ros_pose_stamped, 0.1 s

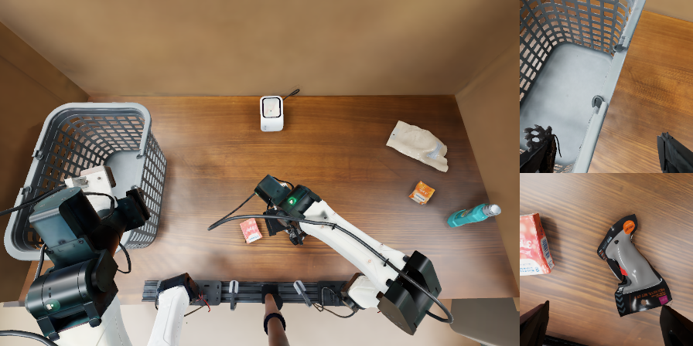R 206 -42 126, 5 2 -100, 31 -95 -1, 77. L 210 327 365, 68 25 -69, 34 -94 0, 72. Camera 68 27 885, 36 1 -93, 0 -100 0
right_pose: {position: {x: 0.2062, y: -0.0423, z: 0.1261}, orientation: {x: -0.987, y: -0.158, z: -0.029, w: 0.007}}
right_gripper: {position: 0.0774}
left_pose: {position: {x: 0.2101, y: 0.3269, z: 0.3647}, orientation: {x: -0.905, y: -0.157, z: -0.389, w: 0.069}}
left_gripper: {position: 0.0722}

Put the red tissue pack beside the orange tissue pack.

right_pose: {position: {x: 0.1956, y: 0.0239, z: 0.1284}, orientation: {x: -0.981, y: -0.189, z: -0.041, w: 0.002}}
right_gripper: {position: 0.0784}
left_pose: {position: {x: 0.2103, y: 0.3270, z: 0.3647}, orientation: {x: -0.905, y: -0.156, z: -0.390, w: 0.069}}
